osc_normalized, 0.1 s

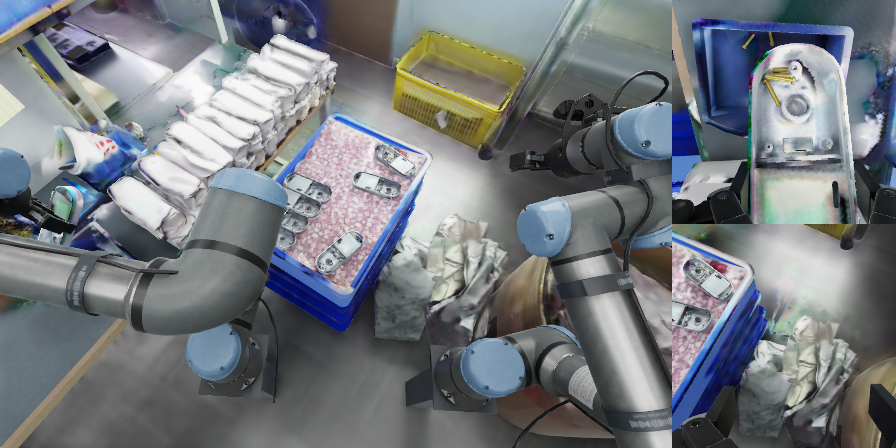R 377 -369 424, 48 0 -88, -2 -100 -1, 87. L 226 654 346, 17 -7 -98, 50 86 3, 66. Camera -136 39 1046, 49 2 -87, 6 -100 1

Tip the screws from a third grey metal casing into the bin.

[0.000, 0.000, 0.000, 0.000, 0.000, 0.000, -0.99, -0.055, 0.003, -0.023, -0.025, -0.027, 0.028, 0.18]
